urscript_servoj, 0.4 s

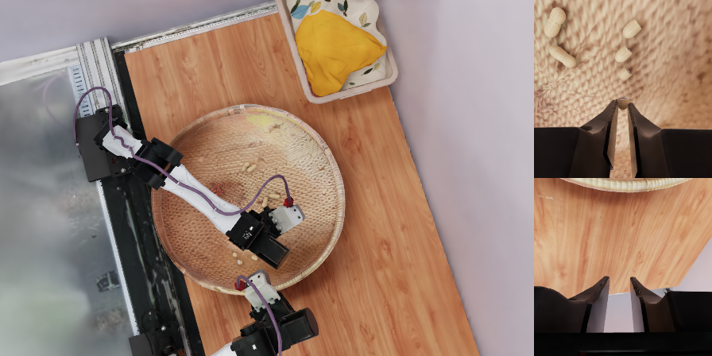R joints 7 84 85 -71 -11 -98, 322 -265 222, 29 24 -93, 90 25 35, 23. L joints -53 132 110 -58 -24 -64, 317 -44 45, 40 12 -91, 24 -97 -3, 11. Camera 282 -125 1493, 6 14 -99, 96 -28 2
servoj([0.1292, 1.4601, 1.4764, -1.2416, -0.1956, -1.7102]) # right
rq_move(188) # right
servoj([-0.9194, 2.3018, 1.9143, -1.0088, -0.4129, -1.1136]) # left
rq_move(222) # left

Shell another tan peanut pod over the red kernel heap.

servoj([-0.0496, 1.6007, 1.5797, -1.1035, -0.2099, -1.7879]) # right
servoj([-0.9260, 2.3132, 1.8580, -0.9287, -0.4618, -1.1456]) # left
rq_move(233) # left
